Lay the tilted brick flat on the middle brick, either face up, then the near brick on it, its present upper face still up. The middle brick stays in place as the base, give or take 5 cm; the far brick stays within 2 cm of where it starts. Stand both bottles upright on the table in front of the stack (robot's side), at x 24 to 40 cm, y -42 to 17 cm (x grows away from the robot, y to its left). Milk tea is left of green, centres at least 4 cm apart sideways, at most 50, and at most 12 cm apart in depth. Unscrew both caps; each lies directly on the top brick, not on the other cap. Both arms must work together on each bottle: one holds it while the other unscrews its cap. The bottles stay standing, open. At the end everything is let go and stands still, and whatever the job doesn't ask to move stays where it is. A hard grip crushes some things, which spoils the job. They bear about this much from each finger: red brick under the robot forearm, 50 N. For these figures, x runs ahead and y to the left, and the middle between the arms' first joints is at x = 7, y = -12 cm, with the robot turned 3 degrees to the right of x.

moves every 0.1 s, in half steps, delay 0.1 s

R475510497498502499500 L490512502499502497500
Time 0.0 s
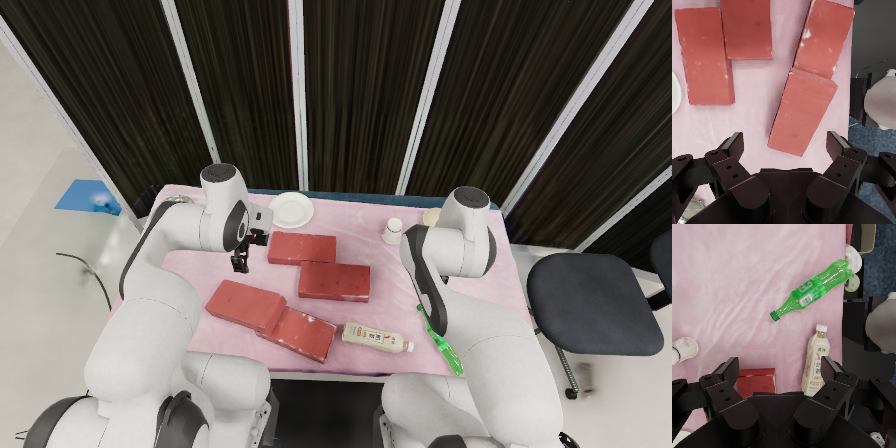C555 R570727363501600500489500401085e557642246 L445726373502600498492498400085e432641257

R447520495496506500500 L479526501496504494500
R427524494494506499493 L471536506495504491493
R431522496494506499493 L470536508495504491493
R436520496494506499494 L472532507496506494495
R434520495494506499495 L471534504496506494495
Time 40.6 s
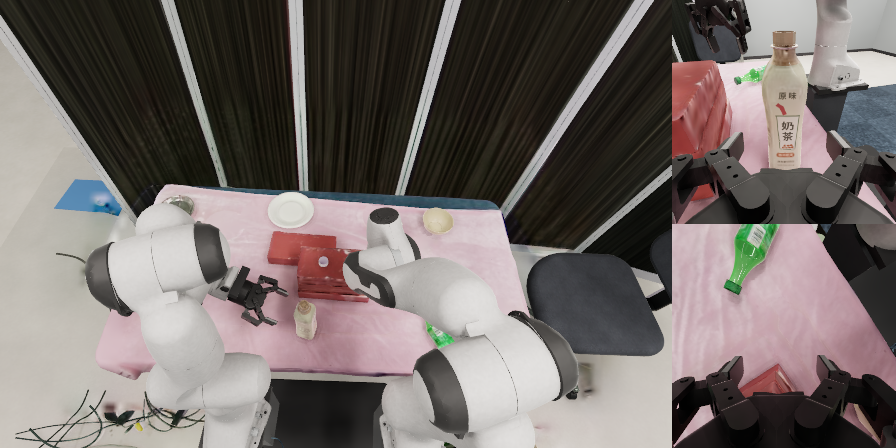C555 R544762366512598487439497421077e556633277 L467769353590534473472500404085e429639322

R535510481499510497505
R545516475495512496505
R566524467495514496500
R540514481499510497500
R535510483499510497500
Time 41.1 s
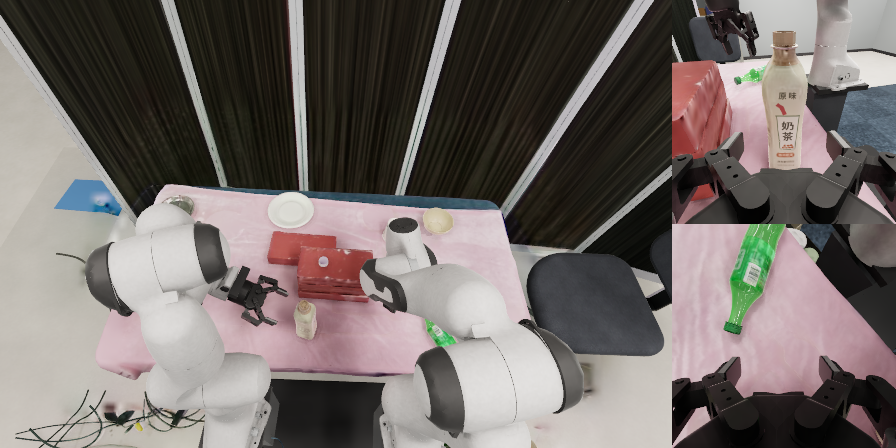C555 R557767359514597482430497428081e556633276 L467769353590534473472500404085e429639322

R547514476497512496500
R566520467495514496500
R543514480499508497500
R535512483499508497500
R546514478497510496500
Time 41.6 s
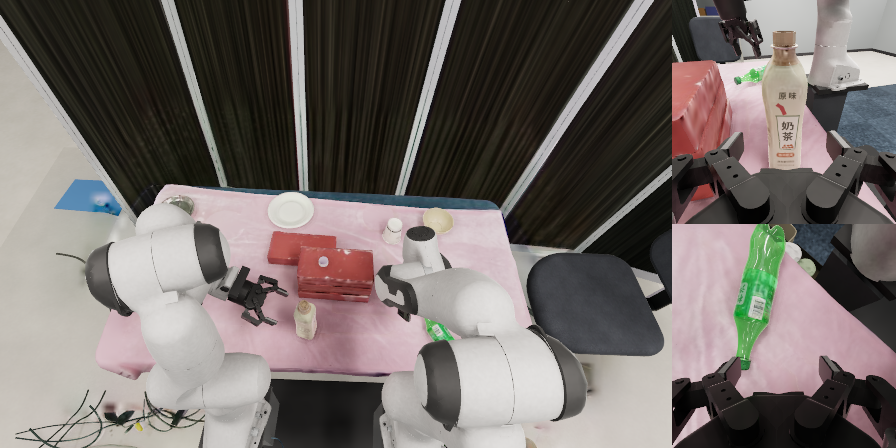C555 R568771354515597478423497436081e557633276 L467769353590534473472500404085e429639322

R566522467495512496500
R541514484498508499500
R535516486499508497500
R540516481497510496500
R550522475497510496500
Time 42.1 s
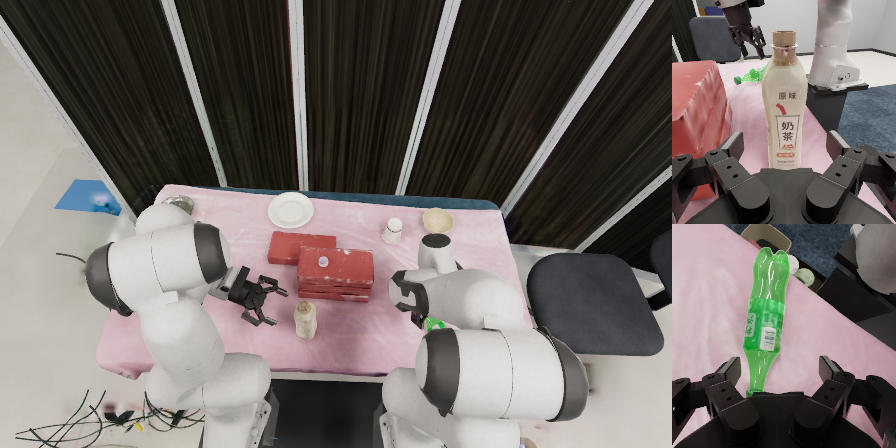C555 R580775348515595474417498444081e558633278 L467769353590534473472500404085e429639322

R539518483498508499500
R520508492
R514510493499506497500
R512512493499506497500
R515516492
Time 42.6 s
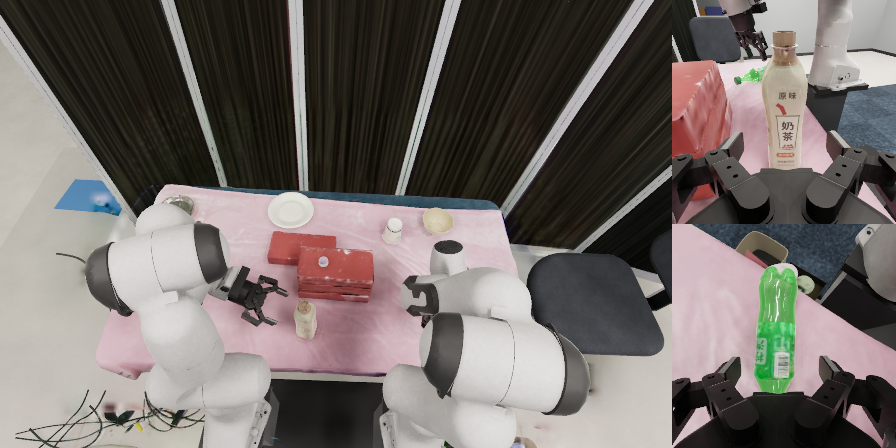C555 R588779344516594471413499450081e559633282 L467769353590534473472500404085e429639322

R512512494500504500500
R510510494501504498500
R509510495499504497500
R510510494
R509510495500504500500
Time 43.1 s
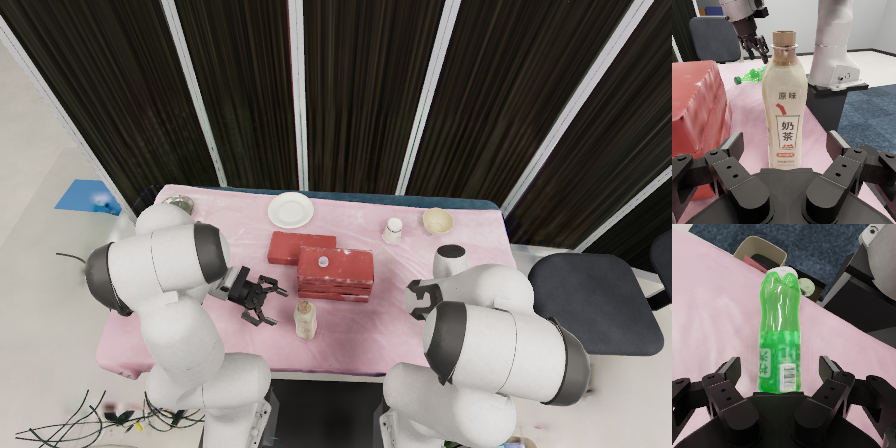C555 R590782342516594470412500453081e561633286 L467769353590534473472500404085e429639322

R507504499
hold
hold
hold
R502516496
R504532491
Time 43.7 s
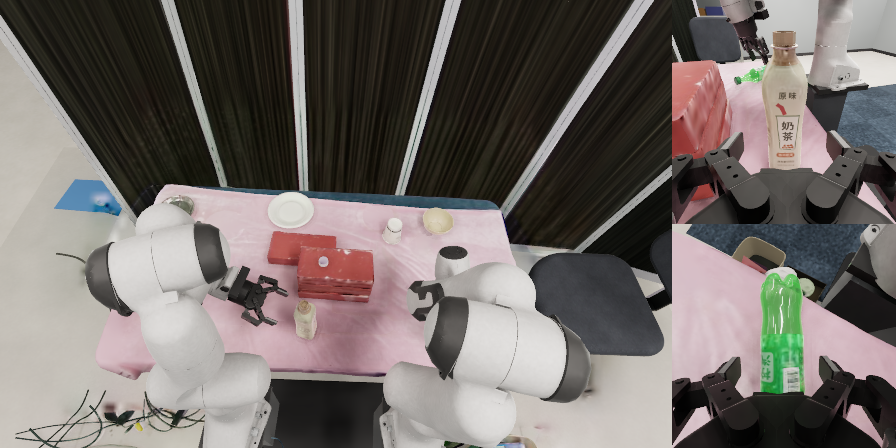C555 R592783341515594470411500454081e562634288 L467769353590534473472500404085e429639322

R508550484
R509554482
R509548486
R508542488
R507522494500500500460
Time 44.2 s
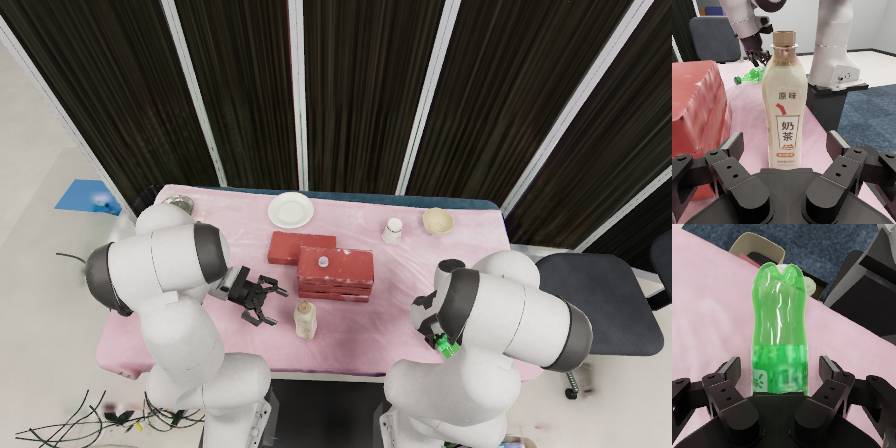C555 R593795337515594470411500454081e568635299 L467769353590534473472500404085e429639322

R504506500500500500460
R501498503501500498460
R500500500500500500460
R499500497498500499460
R499502497500500500460
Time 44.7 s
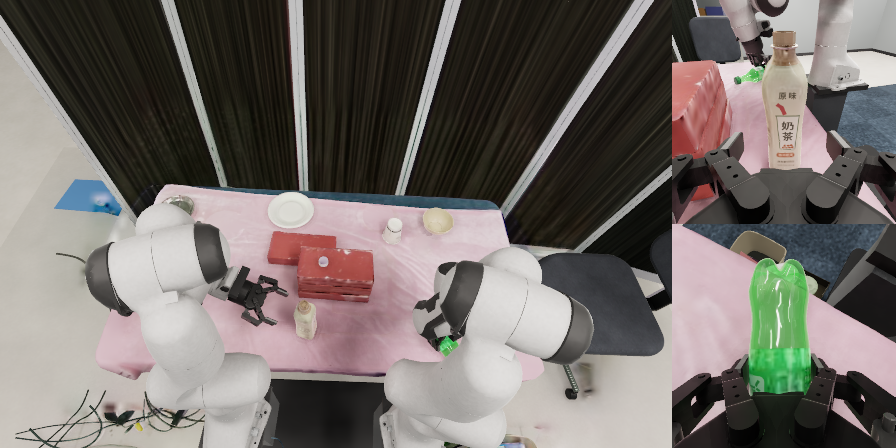C555 R594797337515594470411500454057e570636302 L467769353590534473472500404085e429639322

R499502497500500500460
R499504497500500500460
R498484499502498505490
R496466498504494511490
R481452502512486521490
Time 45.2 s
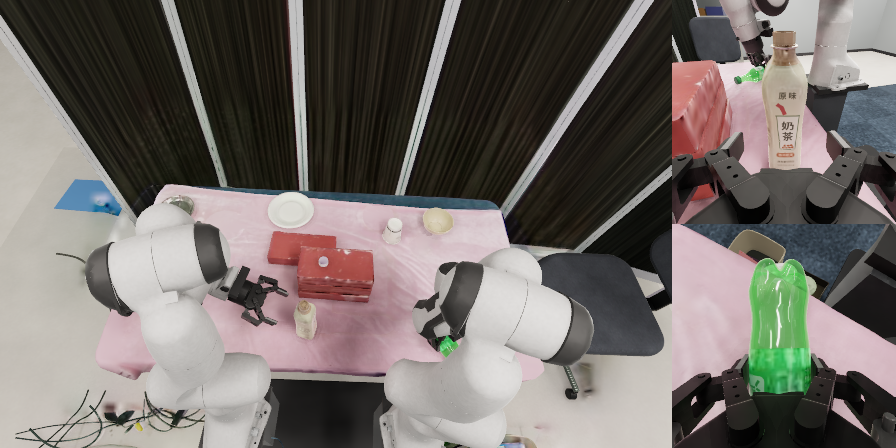C555 R593795337513595470412498453057e569636299 L467769353590534473472500404085e429639322

R467454504516482527490
R445464503517482530490
R439466507517480530490
R434466513511480532490
R464480512506490520490
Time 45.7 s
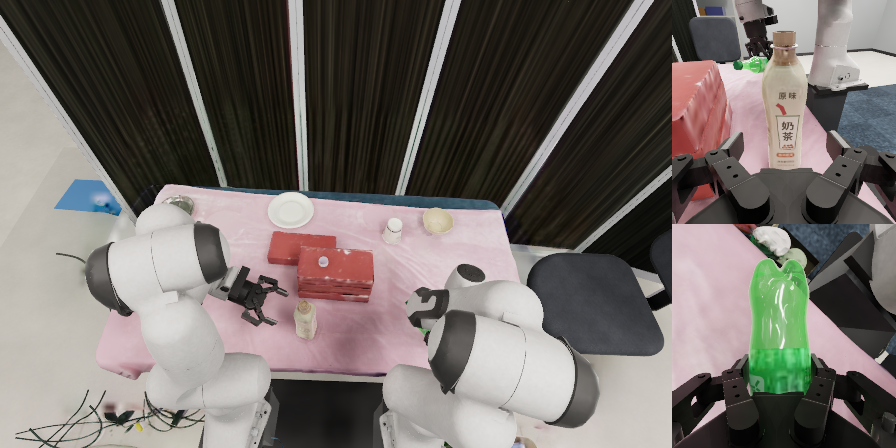C555 R582785338493598483424484438057e562633280 L467769353590534473472500404085e429639322

R492494507502498505490
R505500503
R503498504
R502496505
R503496504
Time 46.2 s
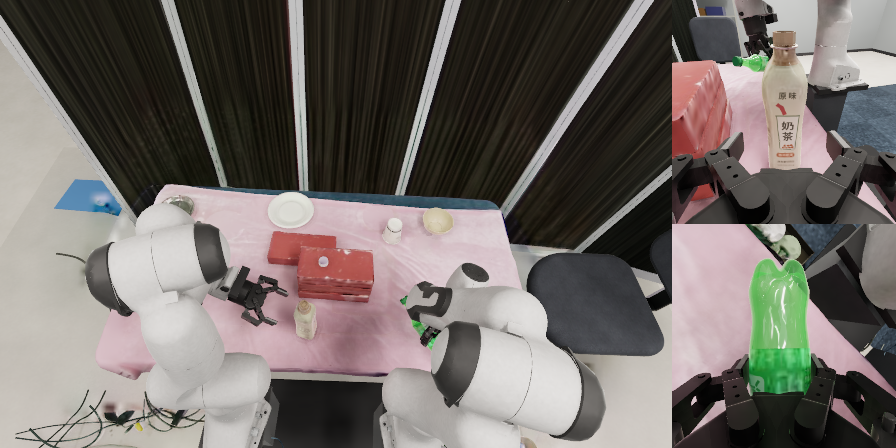C555 R579784338488598484426480435057e562633276 L467769353590534473472500404085e429639322

R503498504
hold
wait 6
R484494510502496510490
R471490519505490518490
R452482535509484528490
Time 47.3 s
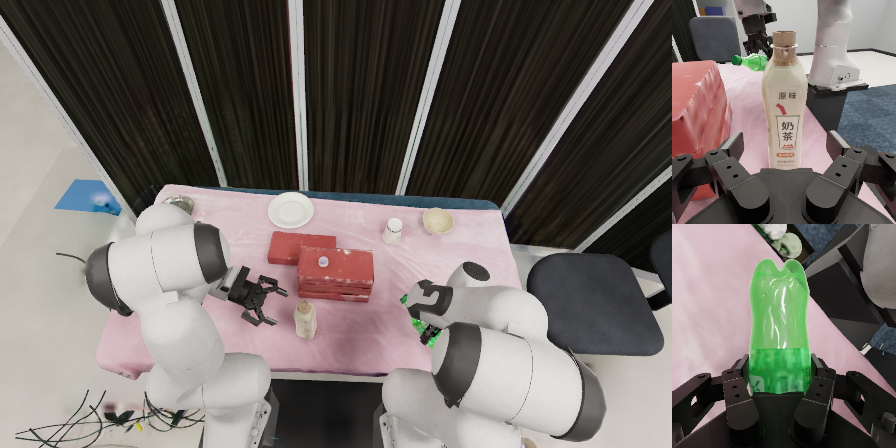C555 R577783340485598484429478433057e563633276 L467769353590534473472500404085e429639322

R445480541511482532490
R465488528508490521490
R466488526507490519490 L507484499505502509500
R452484526510484527490 L513470500508502517500
R435478534512482536490 L528450493510502529492
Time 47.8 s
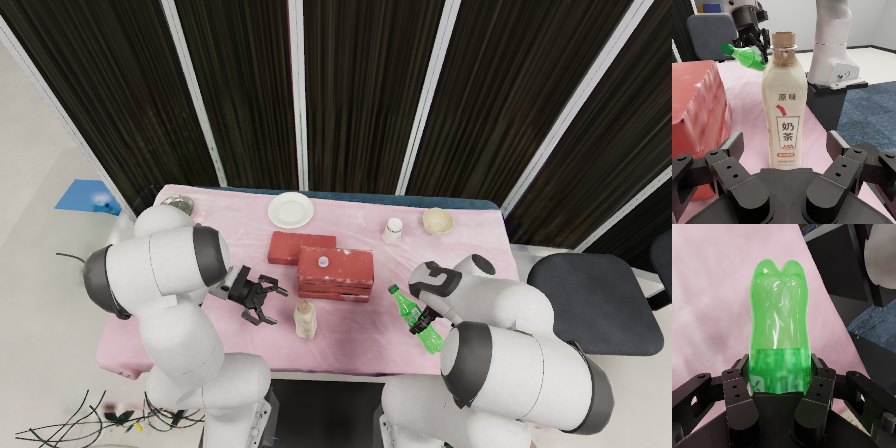C555 R566779347466593488444470422057e566633278 L467767354589538473471501404085e430638316

R444480529511482534490 L534448485511504532492
R447486515511482534490 L539448483512504535489
R442484510511482534490 L539450483513504533494
R439486502511482534490 L540454486513504533490
R440486500511482534490 L541454484511504534495
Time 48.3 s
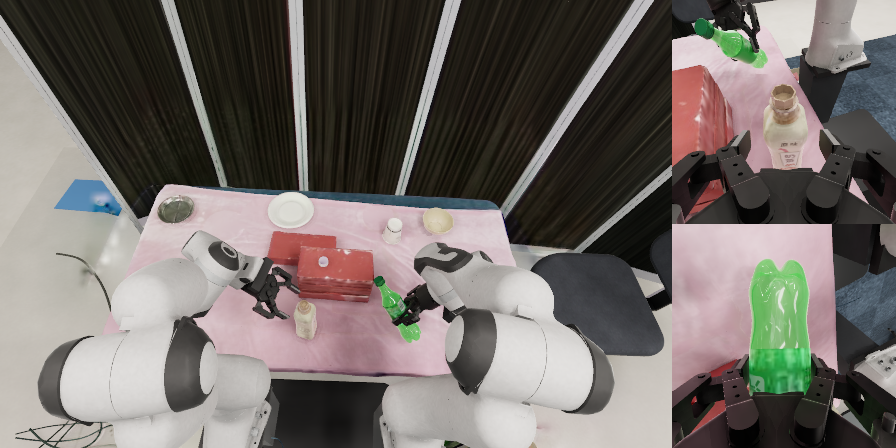C555 R550774352441580488470465411057e568634283 L476753351572565477467503406070e433635275

R436488494512482535490 L543458489512504535491
R433488492513484533490 L544458492513504533495
R458494496507492519490 L527478495507500519495
R458496496508494517490 L525482499506500516494
R446492492513490524490 L530480503508504521495
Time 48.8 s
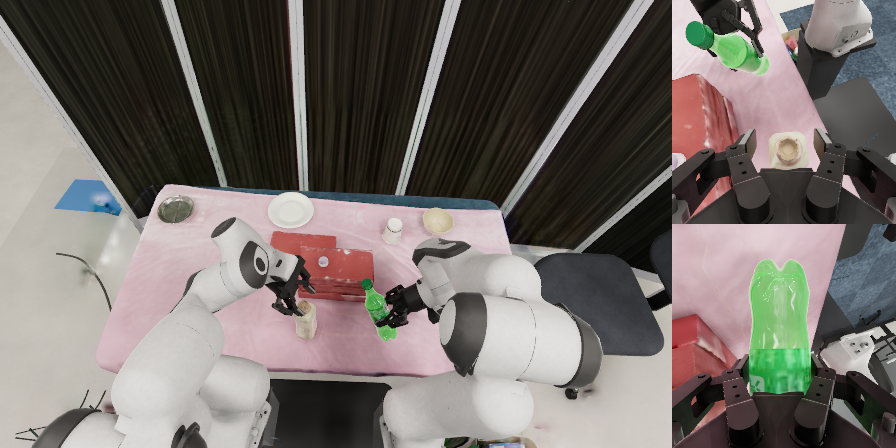C555 R536771350424564485492469405057e568634291 L485743348552583482463503407059e434645250

R445494490509492522490 L537474502509504522500
R448502493511494519490 L538472500508502521495e516512481
R440498496516492523490 L532482502507502523495e523506489
R442498492512494521490 L536478504508502521500
R444510496516494518490 L543476503508504521500
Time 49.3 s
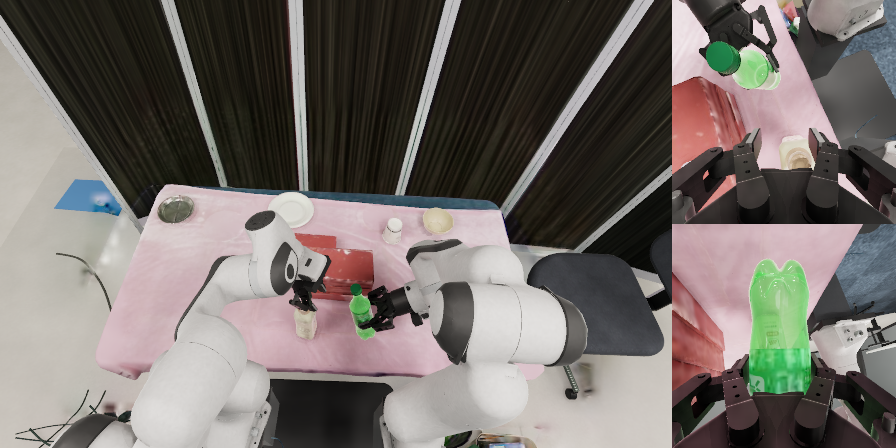C555 R521769348414549485506480402057e565635297 L494738349533594488460503408050e437647247

R445506503520496523490 L539482503509504524500
R453510500514496518490 L541484502506502520500
R473518501510496511490 L535486501506502516500
R487512505511498510490 L526492501506502516500
R490512502508498511490 L531488499506502516500
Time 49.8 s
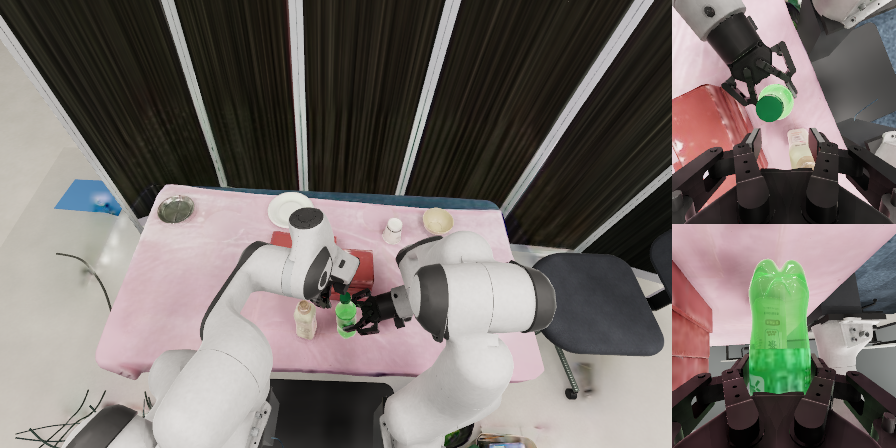C555 R510771348409538486513494401057e559638308 L503734349516599495457502410050e441647247

R491514500506498507490 L529490498505502513500
R493506501505500504490 L514494502501500507500
R497506501 L513496500501500507500
R499508497 L513496495501502507500
R499512497 L518496495503502508500
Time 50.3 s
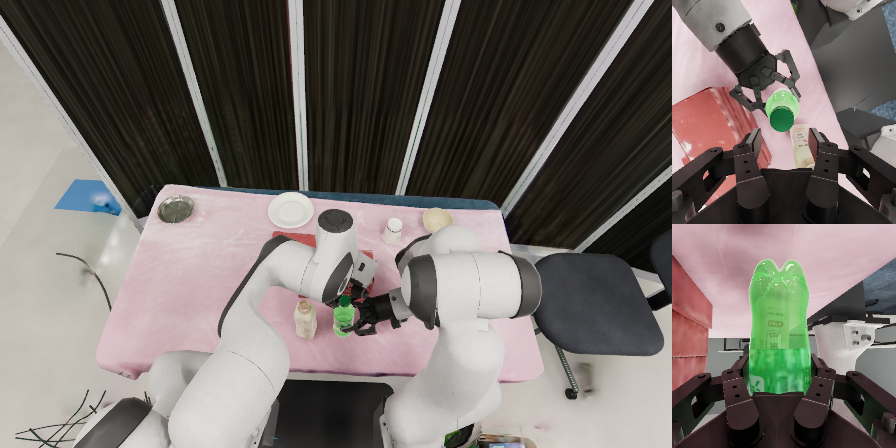C555 R508774348407535486515499401057e557640314 L508732349506600498456501410050e444646249

R500514500501500503490 L515496496501502507500
R499512502 L514496498501502507500
R500508500 L512496499
R501504498 L507498499
hold
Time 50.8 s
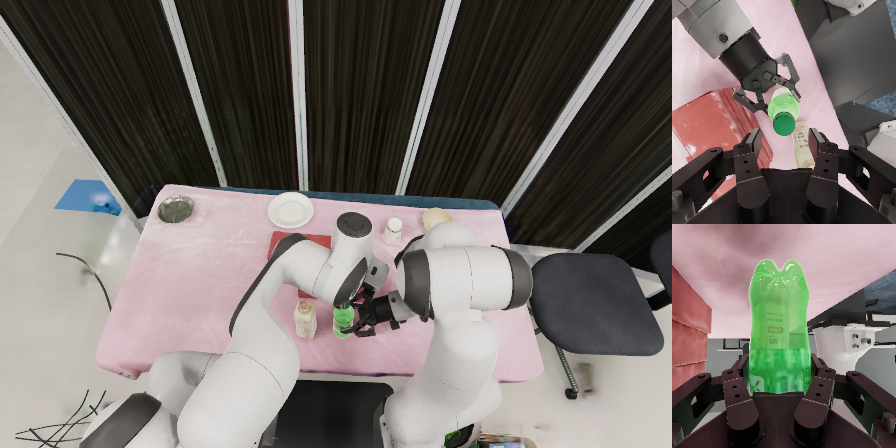C555 R508776348407534486515500401057e556642318 L511731348500600500455500411050e446646250

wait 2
R501504498 L503520499
R501506498 L504540500
R500506500 L504550502
R500506500 L504542502
R500506500 L502526501
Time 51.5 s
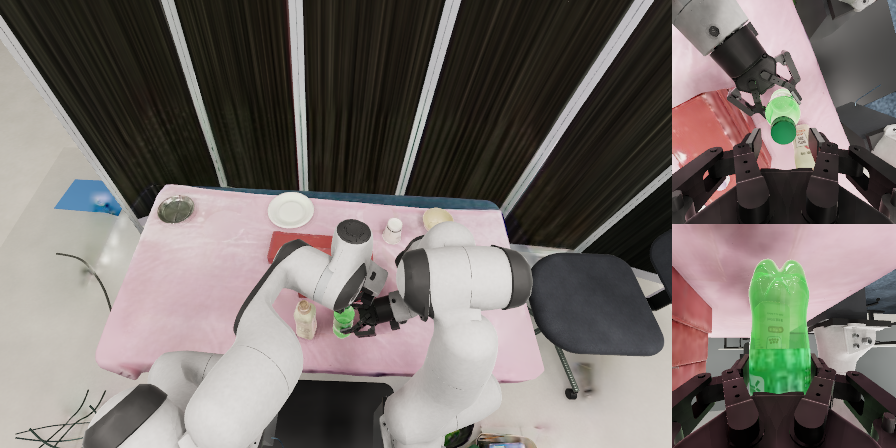C555 R508776348407533486515500401057e556642318 L511738348500600500455500411050e447645252

R501506498 L502512501502500501493
R501506498 L502504501502500501493
R501506498 L502500501500500500460
R500506500 L501500503500500500460
R501506498 L501500503500500500461
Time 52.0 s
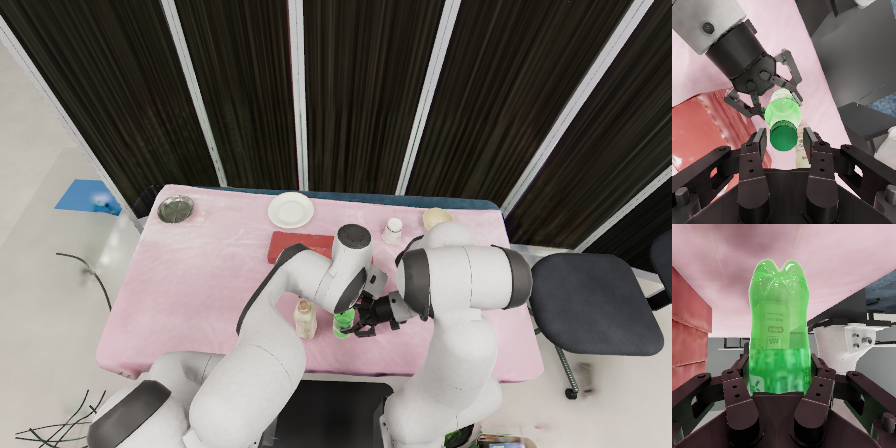C555 R508776348407533486515500401057e556642318 L511741348500600500455500411035e448644252

R500506500 L503502499500500500470
R501506498 L501502498500482500472
R501506498 L501502498500466500472
R501506498 L501502498500450500472
R501506498 L501502498500438500490
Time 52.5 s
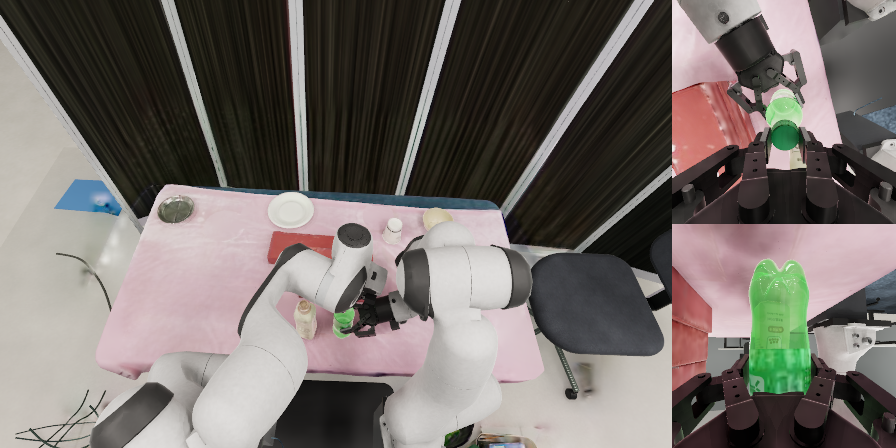C555 R508776348407533486515500401057e556642318 L511741348500600500473500404028e449645251

R501506498 L501502498500436500490
R501506498 L501502498500436500490
R501506498 L501502498500434500490
R501506498 L501502498500434500490
R501506498 L501502498502436501490
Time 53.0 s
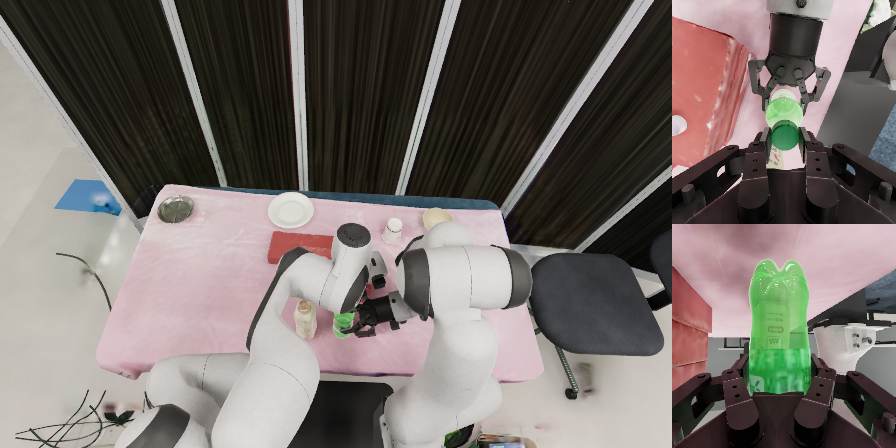C555 R508776348407533486515500401057e556642318 L512741349500600500534500406028e455650246

R501506498 L501502498502436501490e518518484
R501506498 L501502498500436500490e518518484
R501506498 L500502500498436499490
R501506498 L500502500500436500490
R501506498 L500504500502436501490
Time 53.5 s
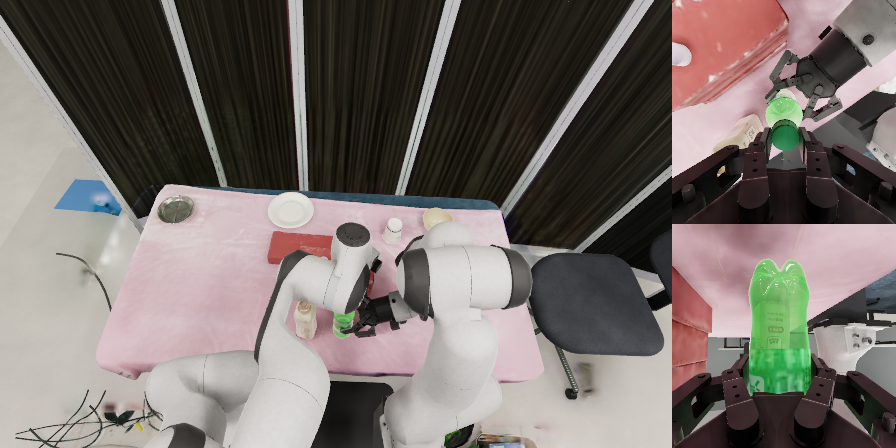C555 R508776348407533486515500401057e556642318 L512740349500600500583500444028e460655242

R501506498 L500500500502446501490
R501506498 L500494500500458500490
R501506498 L500490500500474500490
R501506498 L500484500500488500490
R501506498 L501482498500490500490
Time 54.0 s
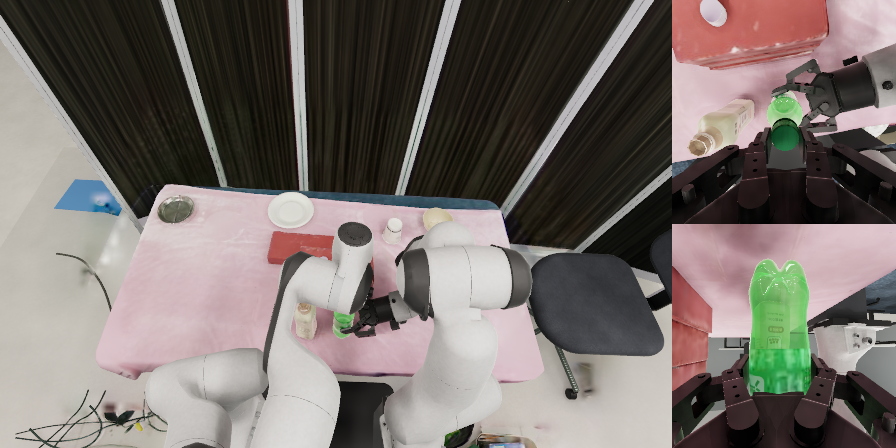C555 R508776348407533486514500401057e556642319 L512739349500600500598501479028e465660239

R501506498 L498482499500488500490
R501506498 L497484501500488500490
R501506498 L497488501500494500490
R501506498 L500494500
R501506498
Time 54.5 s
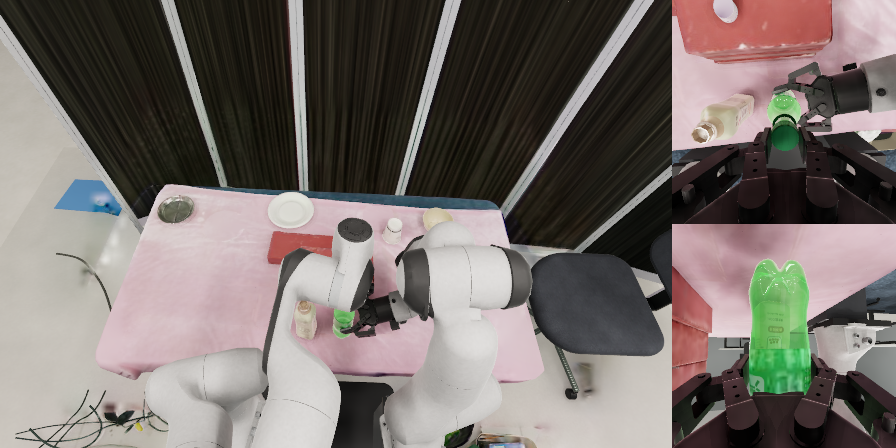C555 R508776348407533486514500401057e556642319 L512736348500600500599500487028e466661238

R501506498
R501506498
R501506498
R501506498
R501506498
R501506498
R501506498
R500502500501500498528 L502494529
R502498501501500498528 L506490558498498499490
R502498501501500498528 L509506575
R502496501500500500521 L510528571
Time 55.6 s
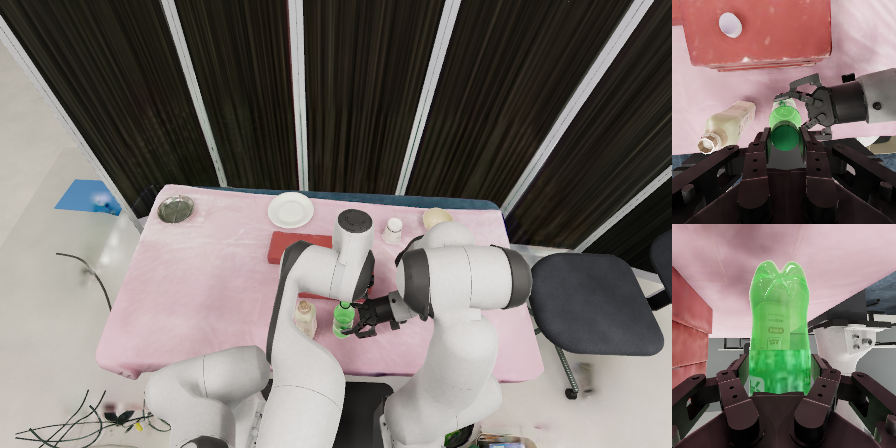C555 R508776348407534486515500401068e556642318 L512734356500600500599500488028e469659243

R503498499498500499512 L510540562
L508524539
L506524543
L506532549
L506546563
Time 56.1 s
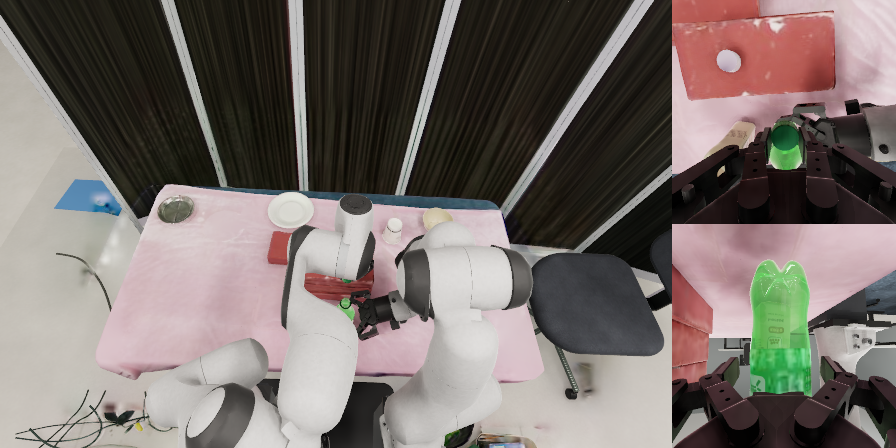C555 R508776348407534486515500401085e556642318 L513742369500600499599500488028e476653258

L503530546
R515494501 L506524543
R530490503 L510530549
R539484507 L510540567
R522488504 L506524549
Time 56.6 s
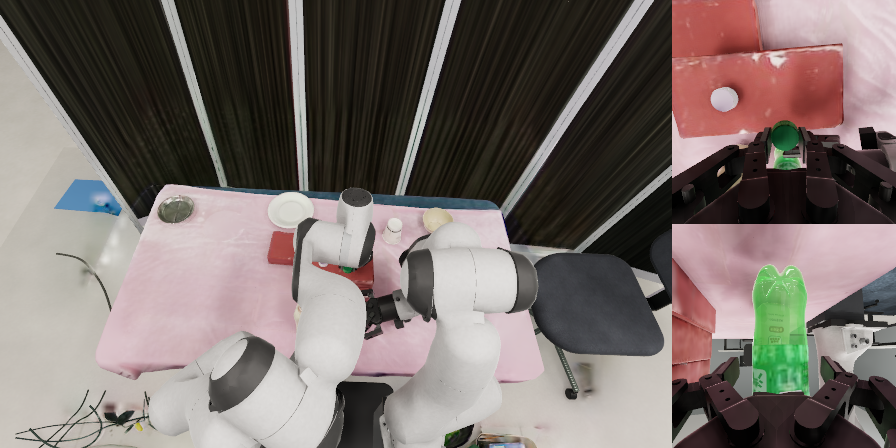C555 R513775349407534486514500401085e558641317 L514751382500600500599500488028e481650272

R527488504 L505524527
R536486504 L508530511502502501490
R545482508 L504536515
R535484506 L501526516
R521492503 L505512509
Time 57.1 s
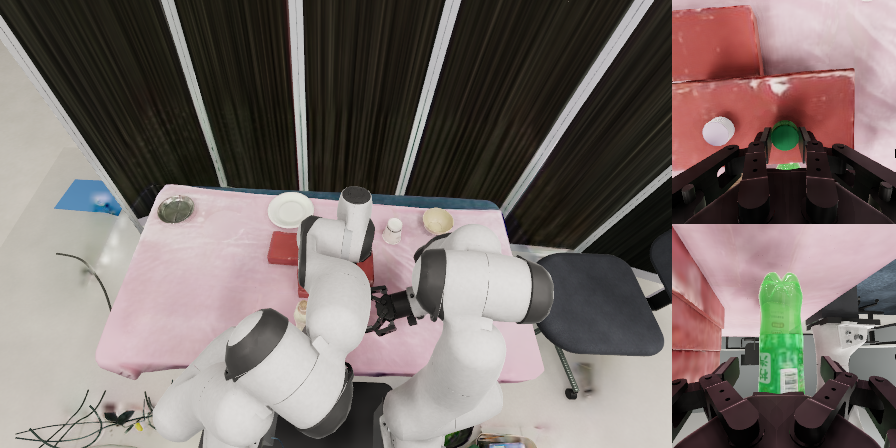C555 R522771350407534487514500401085e562640314 L514758389499600500599501488028e485650282

R516492503 L507504503
R516492503 L504500500
R515492501 L502500501
R513494502 L502502501
R514494502
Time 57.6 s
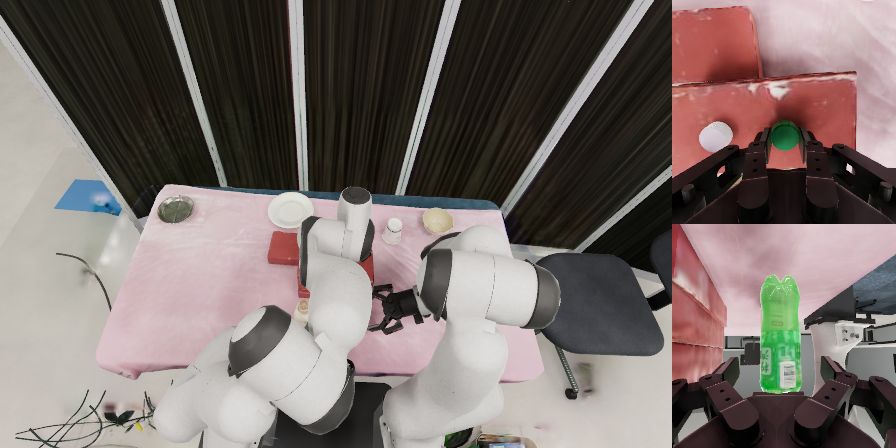C555 R526770351407534486515500401085e564640313 L515759389499600500599501487028e486651283

R514494504
R510494502
R502496501
hold
hold
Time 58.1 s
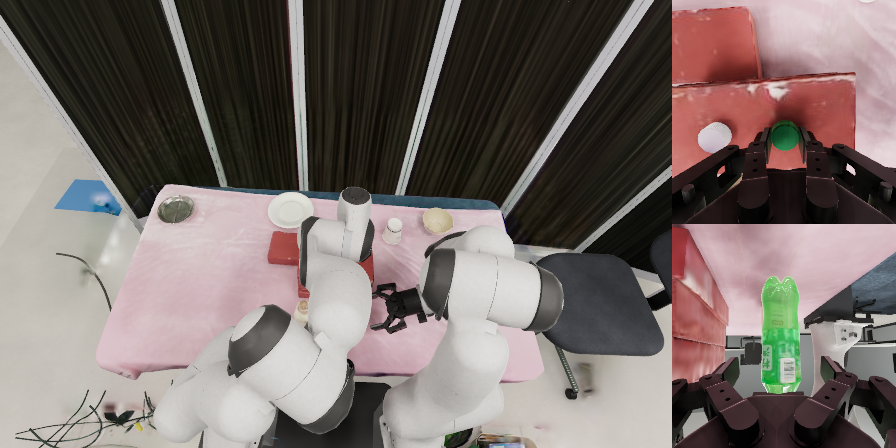C555 R528769351407534486515500401085e565639313 L515760389500600500599500487028e486650283

hold
L500500500500500500522
L500500500500500500522
L500500500500500500522
L500498500500500500514
L498472499500500500511
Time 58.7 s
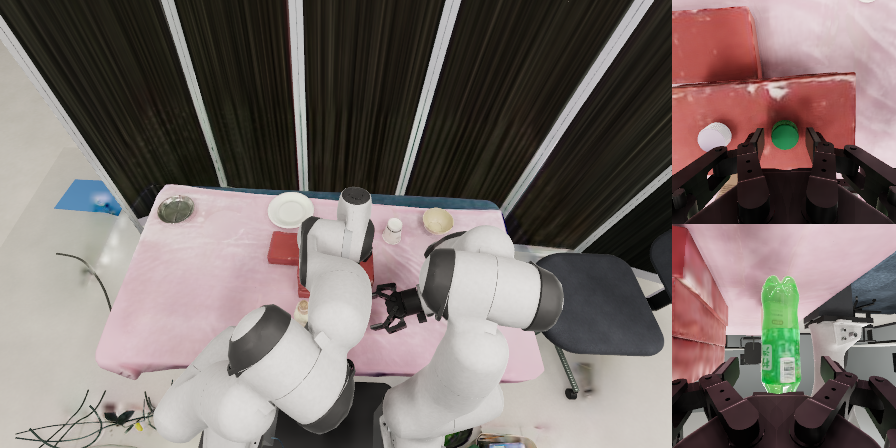C555 R528769351407534486515500401085e564639313 L515760389500600500599500487047e485650282

L496446498500500500505
L474420485500500500515
L455414474499500502511
L437420466499500502512
L433426464
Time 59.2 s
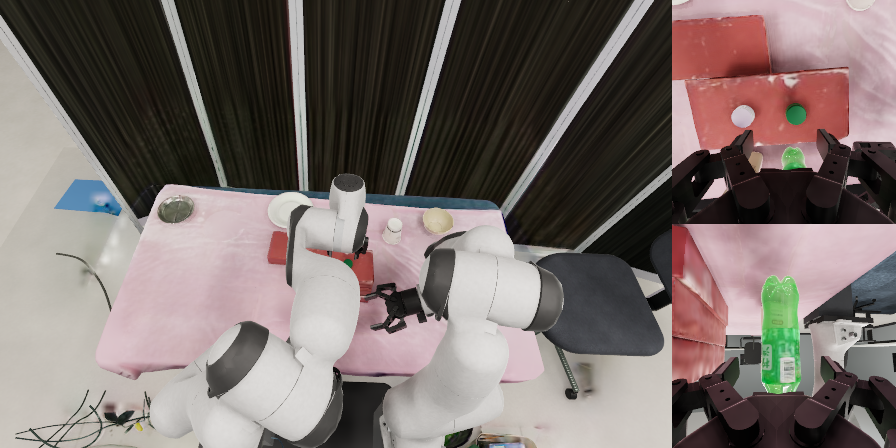C555 R528769351407534486515500401085e564639313 L509744387500600500599500487066e480648275

L439442469
L448454473
L476478486
L493492492
hold
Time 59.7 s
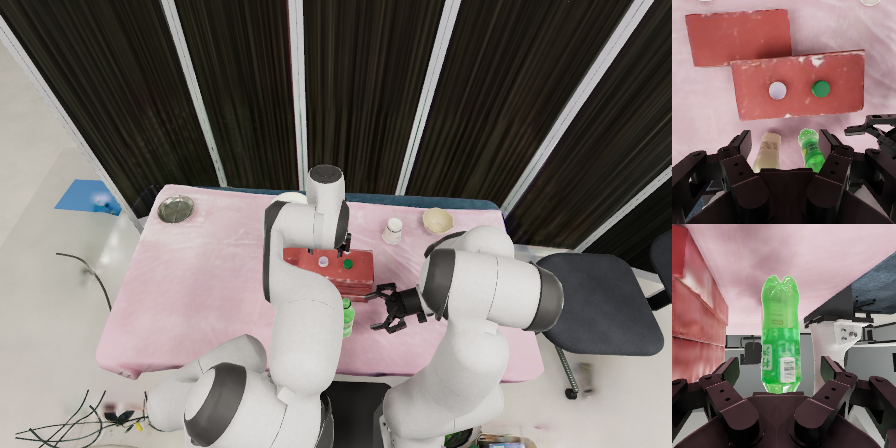C555 R528769351407534486515500401085e564639313 L497732381500600500599500487070e476649265

hold
hold
hold
hold
hold
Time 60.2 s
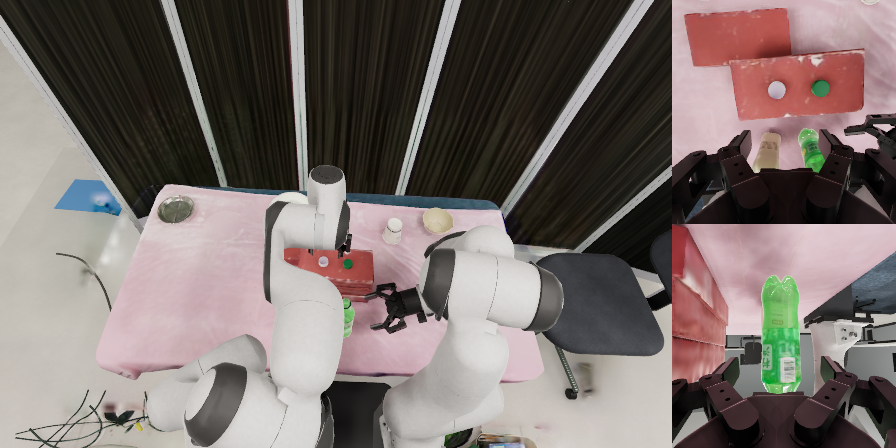C555 R528769351407534486515500401085e564639313 L498732381500600500599500487070e476649264

hold
hold
hold
hold
hold
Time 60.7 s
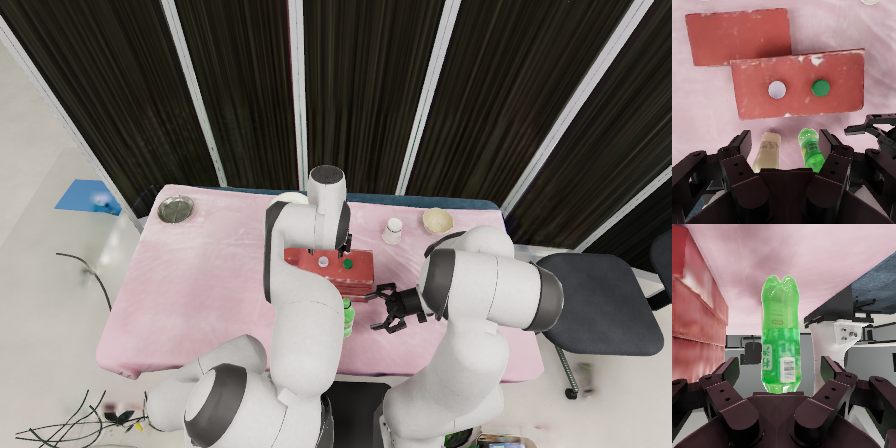C555 R528769351407534486515500401085e564639313 L497732381500600500599500487070e476649264

hold
hold
hold
hold
hold
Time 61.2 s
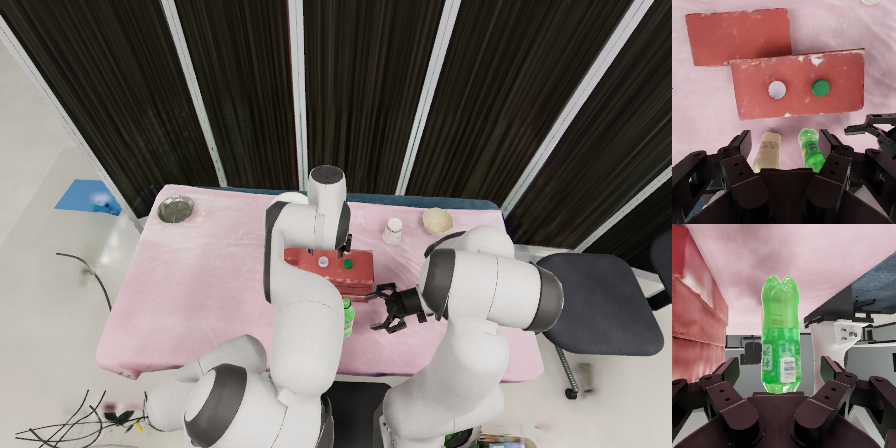C555 R528769351407534486515500401085e564639313 L497732381500600500599500487070e476649264

done
